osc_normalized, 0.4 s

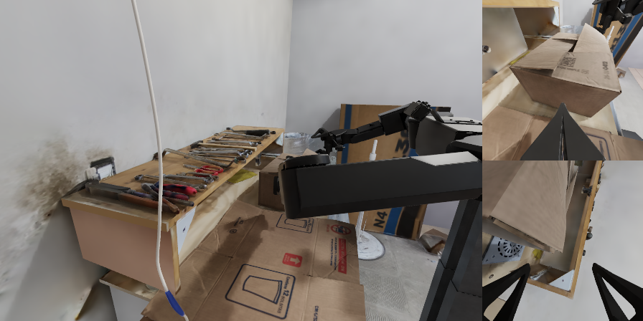R 397 -457 217, 78 58 -23, 8 27 96, 99. L 446 -62 150, 21 -90 -38, -97 -23 0, 0. Camera 288 771 529, 37 -87 -32, -92 -39 0

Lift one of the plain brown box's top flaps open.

[0.011, 0.015, -0.035, -0.018, 0.016, 0.014, -0.98, 0.000, 0.000, 0.000, 0.000, 0.000, 0.000, 1.00]
